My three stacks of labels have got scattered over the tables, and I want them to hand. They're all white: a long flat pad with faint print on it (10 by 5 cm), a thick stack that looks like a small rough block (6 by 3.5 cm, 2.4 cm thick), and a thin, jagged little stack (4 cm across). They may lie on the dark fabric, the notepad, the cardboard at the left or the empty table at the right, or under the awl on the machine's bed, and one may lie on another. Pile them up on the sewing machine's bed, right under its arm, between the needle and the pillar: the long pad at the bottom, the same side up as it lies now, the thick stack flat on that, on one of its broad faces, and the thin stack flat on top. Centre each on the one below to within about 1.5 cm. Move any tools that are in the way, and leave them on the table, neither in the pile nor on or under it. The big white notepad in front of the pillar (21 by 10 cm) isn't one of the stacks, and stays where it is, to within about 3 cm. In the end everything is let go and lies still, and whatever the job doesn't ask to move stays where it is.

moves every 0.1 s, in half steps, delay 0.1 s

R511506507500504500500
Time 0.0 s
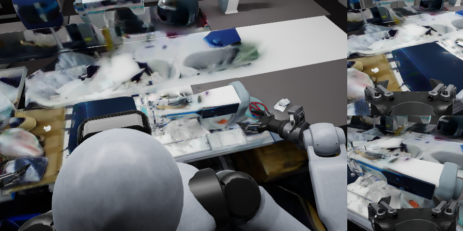C556 R570674366453558567580496560090e601645229 L355673318515557580599498483090e390643181

R523512514500506500500
R551528528502514500500e512470503
R574540542502520500500e515466508
R594558547500524502500
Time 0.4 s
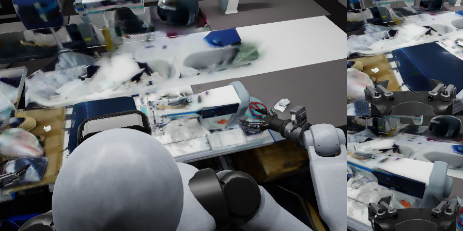C556 R580678372459556572585495552090e602644230 L355673318515557580599498483090e390643181

R604560555501528502500
R610562558501530502500e521502534
R607562560501528502500e523498540
R610566557501528502500
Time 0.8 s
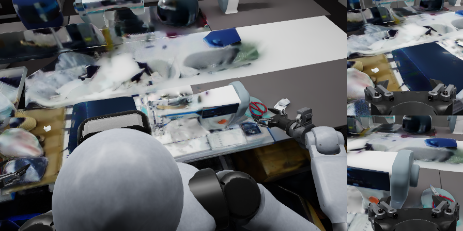C556 R602690384474555580594495534090e606645236 L355673318515557580599498483090e390643181

R612564559503530503500
R611562561503530503500
R609562562503530503500
R609562562503532503500
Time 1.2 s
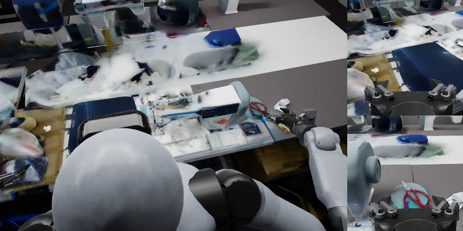C556 R622701395489552585599496515090e609648245 L355673318515557580599498483090e390643181

R609562560503532503500
R609562562504532501500
R609562562504532501500
R596556555503528503500
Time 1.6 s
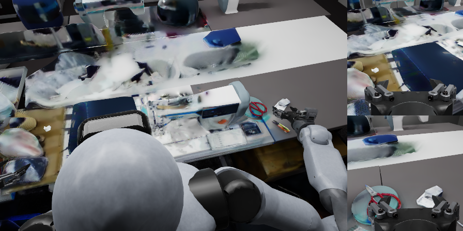C556 R646714411511548587599498489090e612654261 L355673318515557580599498483090e390643181

R588550547503524503500
R562536533502518500500
R543522520500512500500
R518508510
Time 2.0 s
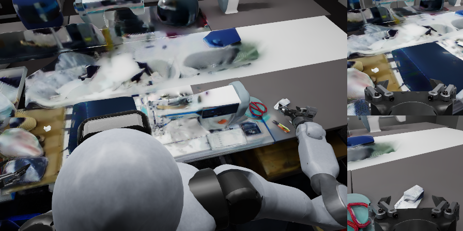C556 R659721417521547586597499477090e612658272 L355673318515557580599498483090e390643181

R507500504
hold
hold
R505510514
R509520525
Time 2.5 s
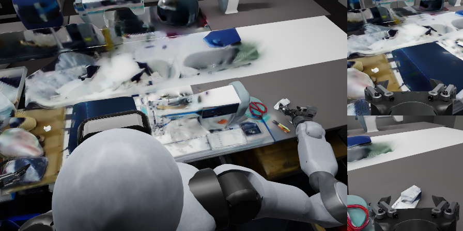C556 R660722419522547585597499475090e612659275 L355673318515557580599498483090e390643181

R513536542500502500495
R518546556500504500495
R516546553500504500494
R514544544
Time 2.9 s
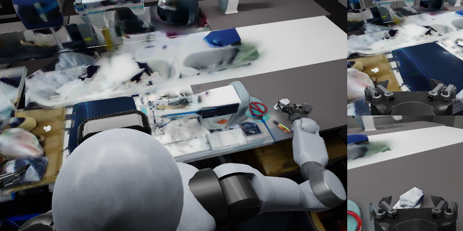C556 R663729428523547585597499474086e610664286 L355673318515557580599498483090e390643181

R510532529
R508522516
R505510505500502500460
R500506500500500500460
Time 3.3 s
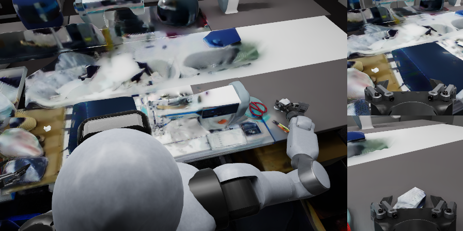C556 R665734433524547585596499473079e606668295 L355673318515557580599498483090e390643181

R498504500500500500460
R498504500500500500460
R498504500500500500460
R496504499500500500460
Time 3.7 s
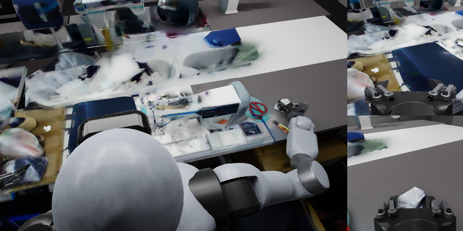C556 R665734434525546585596499473057e606668294 L355673318515557580599498483090e390643181

R495486495
R494468490
R496452489
R497446493
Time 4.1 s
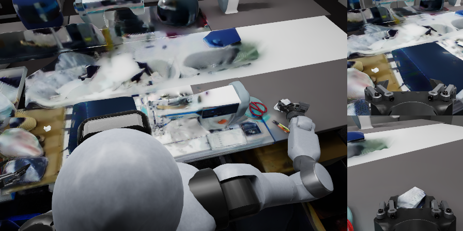C556 R664732432525547585596499472057e607667292 L355673318515557580599498483090e390643181

R497468497
R498486501
R500496502
R500494502
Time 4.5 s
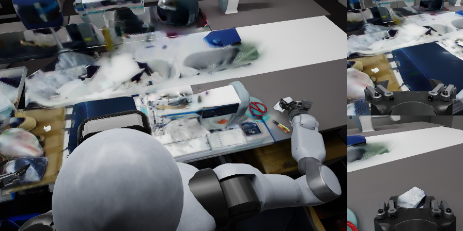C556 R664727431524547585596499473057e609664289 L355673318515557580599498483090e390643181

R500494502
R500496502
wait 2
R486498489500498500490
R472498477500496500490
R437500454500490500490
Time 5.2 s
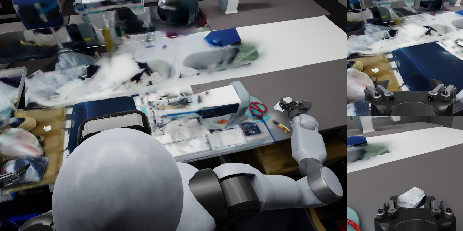C556 R662726429524547585596499473057e610663285 L355673318515557580599498483090e390643181

R408498437500486500490
R390504425498484501490
R387502422500484502490
R385498420502484500490
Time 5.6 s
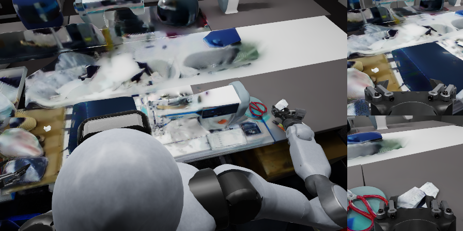C556 R642726415515547587599499483057e611660266 L355673318515557580599498483090e390643181

R386498418500484500490
R387496420500484500490
R387496422500484500490
R384498424500484500490
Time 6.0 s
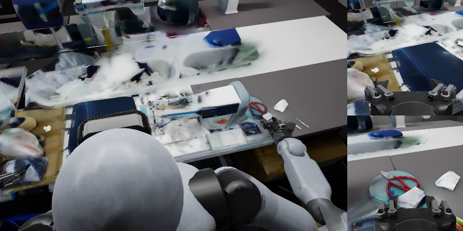C556 R620726398506547588600499494057e607657248 L355673318515557580599498483090e390643181

R383496430502482500490
R379496437501482502490
R376496440500482502490
R373496444500482500490
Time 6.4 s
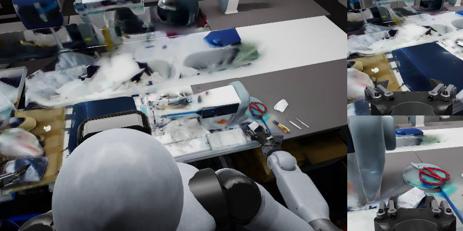C556 R599726386496547588600499505057e603655237 L355673318515557580599498483090e390643181

R373498446500482502490e475492457
R377500457500484502490e479500468
R382500468500486502490
R387498476500488502490
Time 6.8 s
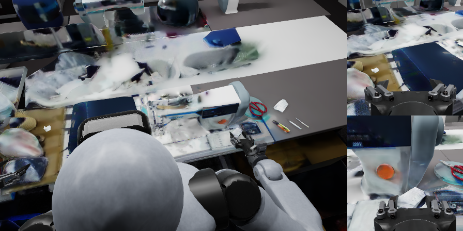C556 R575725377486547587599498517057e599653230 L355673318515557580599498483090e390643181

R390500480500488502490
R389498484500488502490
R389498484500488502490
R386496486500488502490
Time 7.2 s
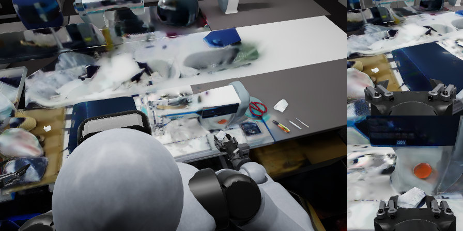C556 R553725373479547586597498524057e598655230 L355673318515557580599498483090e390643181

R389498484500488502490e489536510
R386498486501490502490e483546510
R390504489501494502490
R387510490500494502490
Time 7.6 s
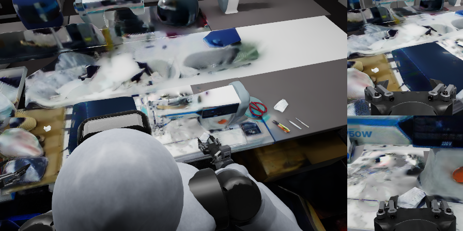C556 R529726370473547584595498531057e596664234 L355673318515557580599498483090e390643181

R389514491
R389514492501496504490
R389516492501496504490
R399524493
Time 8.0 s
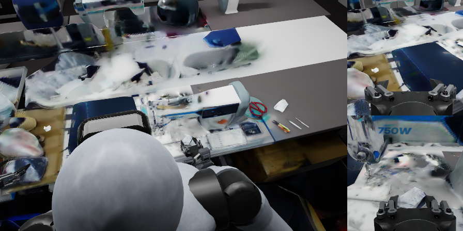C556 R508729369471546584594498533057e588677238 L355673318515557580599498483090e390643181

R403524492498496501490e437564508
R432526494
R460526497
R484524498
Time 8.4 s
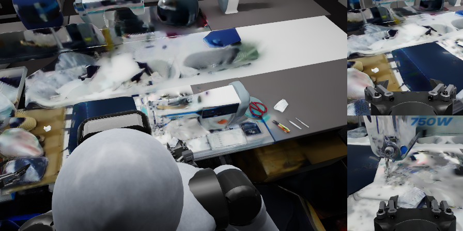C556 R495733368470547583594499535057e580686239 L355673318515557580599498483090e390643181

R494518499
R498508500500500500518
R496504499500500500518
R496502499500500502516
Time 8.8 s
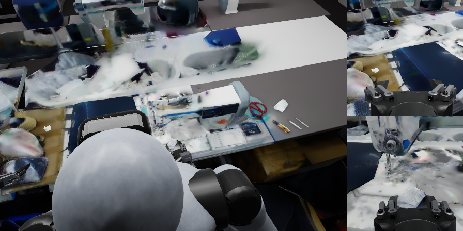C556 R494736368470547583594499535069e579687240 L355673318515557580599498483090e390643181

R496502499500500502506
hold
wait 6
R501498494
R505494487
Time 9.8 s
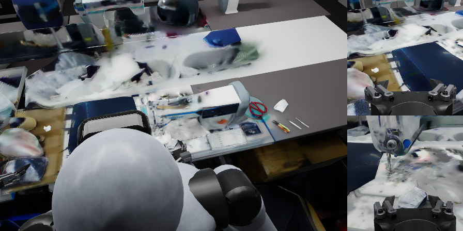C556 R493736367469547583594500535075e579686239 L355673318515557580599498483090e390643181

R516488475
R526480467
R547474474502496499500
R564472482
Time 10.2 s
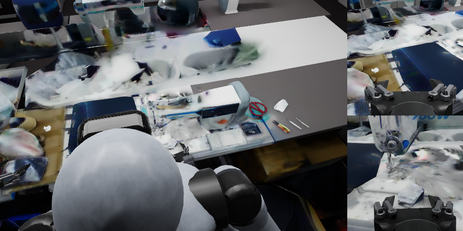C556 R498733362468547582593500536075e585679236 L355673318515557580599498483090e390643181

R587472498500494498500
R599470509500490498500
R608466519503490497500
R608470519503492497500e541414491
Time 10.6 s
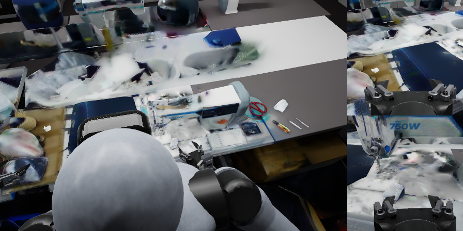C556 R514728362463546581591501541075e596664235 L355673318515557580599498483090e390643181

R614476521501498496500e520432478
R624484523499506496500
R632492525499518498505
R636498526499526498505
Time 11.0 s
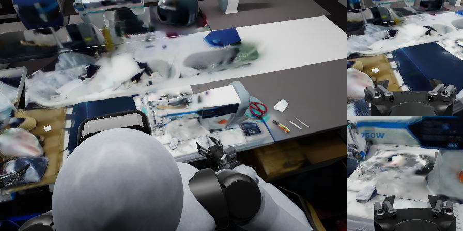C556 R540723367466547582592500539076e600651231 L355673318515557580599498483090e390643181

R640504525496532499507
R642504525496534499505
R641506529496536499506
R640506533496538499500e479536493
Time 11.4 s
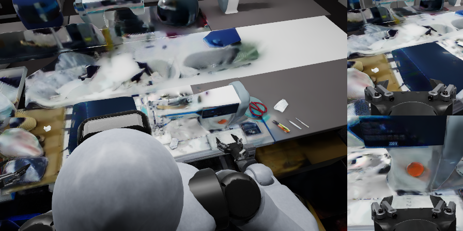C556 R564724371483549586598501519082e598651227 L355673318515557580599498483090e390643181

R636502542496538499500e484548508
R634502550496538499500
R631500555498536500500
R630500557498536500500
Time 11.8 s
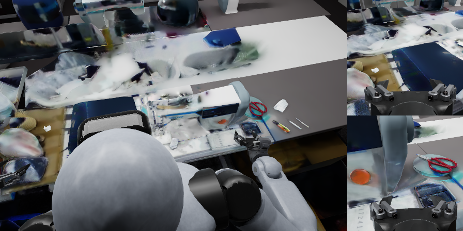C556 R592726380507552585600502491085e596659230 L355673318515557580599498483090e390643181

R629500561496538499500
R624498566496538499500
R616496576496536501500
R612500582496536501500
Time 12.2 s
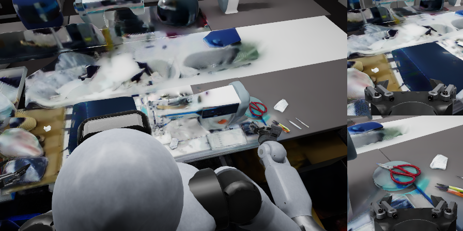C556 R618727392530555578593501464085e597670244 L355673318515557580599498483090e390643181

R609496589498536500500
R604500592496536501500
R593500583496532501500e519506630
R585498575498530501500e516492617
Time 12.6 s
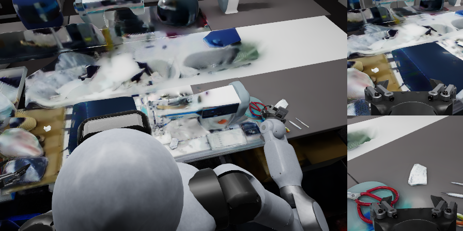C556 R642727412550558565579500439085e600679270 L355673318515557580599498483090e390643181

R560502549496520499500
R538500531498512500500
R518500512
R507498504e506492508
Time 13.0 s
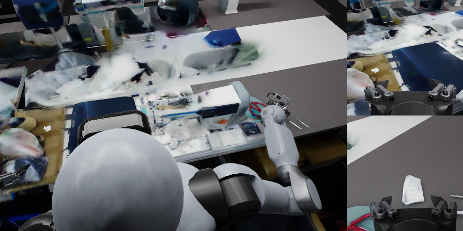C556 R651727419556559558572500431085e601678283 L355673318515557580599498483090e390643181

Re508490500
R504498499
hold
hold
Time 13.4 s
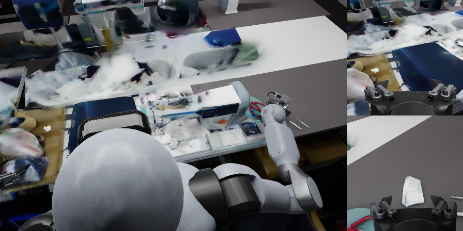C556 R651727419556559558572499431085e601677285 L355673318515557580599498483090e390643181

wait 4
R509510506
R519518515
R532530528500502500495
R541540536500502500495
R538542531500502500494
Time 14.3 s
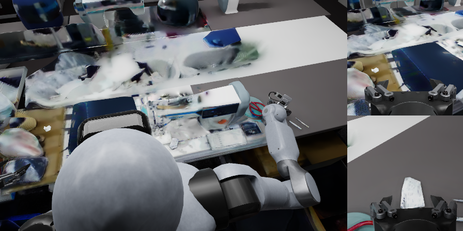C556 R656731423557559558572500431083e601677289 L355673318515557580599498483090e390643181

R532536522
R517526514e496496524
R506520508
R501508504500500500460
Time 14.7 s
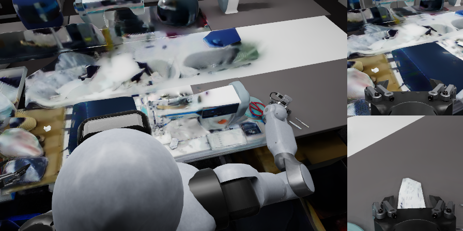C556 R661737428557558558571500430079e600677296 L355673318515557580599498483090e390643181

R498508500498500500460
R496510499498498501460
R492512500498498501460
R492512498498500501460
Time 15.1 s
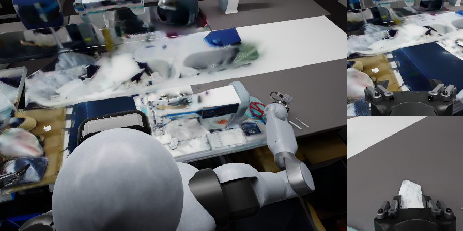C556 R662737428558558558571499430045e600676297 L355673318515557580599498483090e390643181

R492512498500500502460
R494512499500498502460
R491494494
R488476489
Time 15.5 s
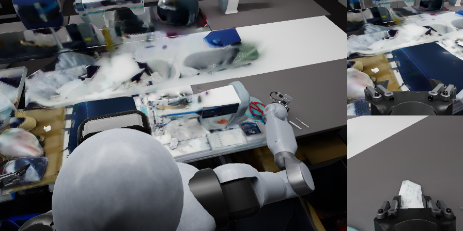C556 R662737428557558558571499430045e600676296 L355673318515557580599498483090e390643181

R488460489
R493444496
R497456503
R501476506
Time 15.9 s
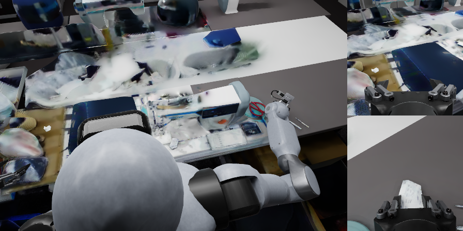C556 R659732425557559557572499430044e602675293 L355673318515557580599498483090e390643181

R501490504
R503490505
R503490505
R503490505
R501490504
R501492502
R501494502
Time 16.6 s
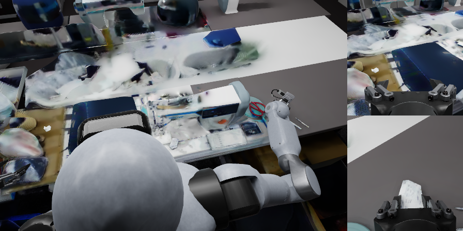C556 R659730426557559558572499430044e602675293 L355673318515557580599498483090e390643181

hold
hold
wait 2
R489496485500494500490
R476494472500486500490
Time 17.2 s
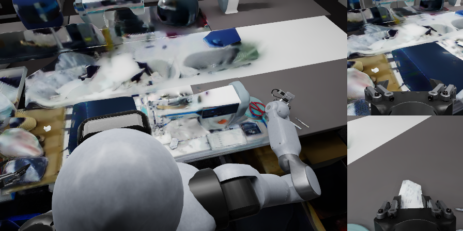C556 R659729425556558559573499431044e604673288 L355673318515557580599498483090e390643181

R449490439500468500490
R428486413500456500490
R418484395497450497490
R412482393499448498490e516422362
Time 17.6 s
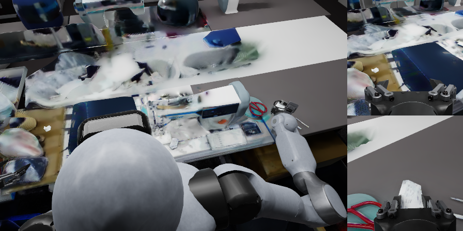C556 R645726410537558573589499455044e608663268 L355673318515557580599498483090e390643181

R415482390498448500490
R418484386498448500490
R415486396498452500490
R410494403498458500490
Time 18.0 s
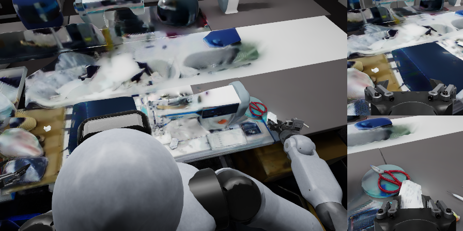C556 R629723391510558581599499488044e609651246 L355673318515557580599498483090e390643181

R393504430498468500490
R383516448498476500490
R363518462500478502490
R363526464499482504490
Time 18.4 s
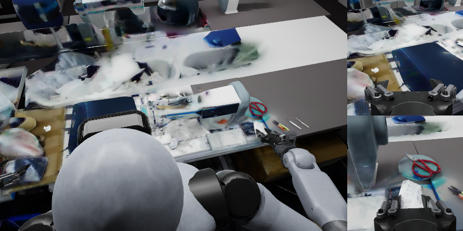C556 R603724377491558581599498512044e605645234 L355673318515557580599498483090e390643181

R360522465500484502490e483510477
R360518465498486501490e483512477
R357508469499492504490
R357502469500494502490
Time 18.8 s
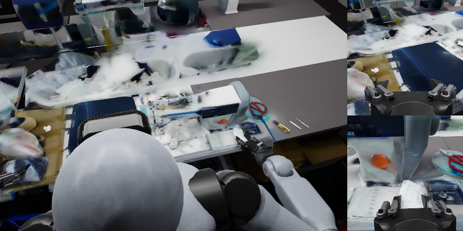C556 R580728372485559580598498520044e602646231 L355673318515557580599498483090e390643181

R354502466499494504490
R353500468499494504490
R357502471
R356500473
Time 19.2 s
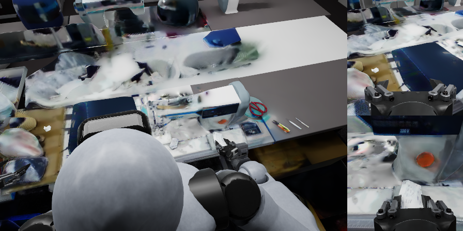C556 R549728366483559579597497523044e600653231 L355673318515557580599498483090e390643181

R371504499e476584525
R385508525499502504490e468608542
R409510557501506504490
R418514571501506504490
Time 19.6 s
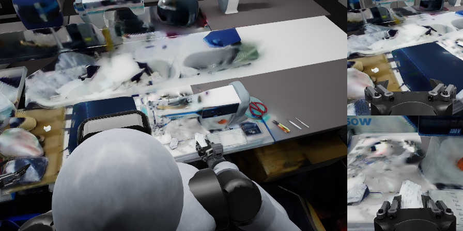C556 R527730370484559579598498521044e594670239 L355673318515557580599498483090e390643181

R443520579501506502490
R453518577
R470518575e485550589
R479520571e497532590
